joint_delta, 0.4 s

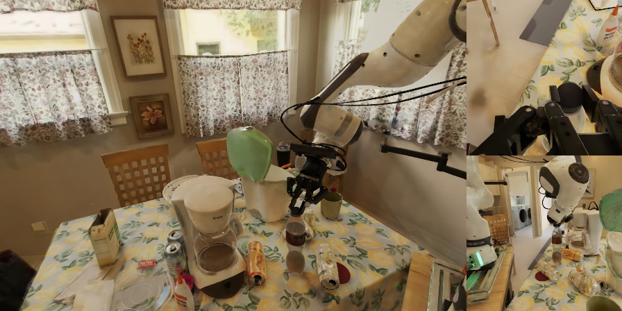R joints -25 4 0 -137 49 106 39, 426 2 268, 0 80 -60, 100 -2 -3, 30. Camera 156 550 687, 64 -67 -37, -74 -67 -7

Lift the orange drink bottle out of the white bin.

R495499508501505506492470
